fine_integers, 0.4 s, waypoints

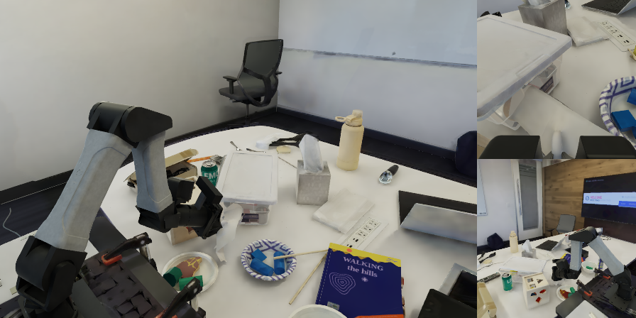R 440 84 70, 87 -13 -47, -22 -96 -15, 7. Camera -23 -464 656, 64 63 -45, 70 -72 -2
43996,8411,7002,-26475,4234,-16083,692

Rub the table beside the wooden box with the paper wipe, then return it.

44619,8531,8004,-25935,4321,-16567,0
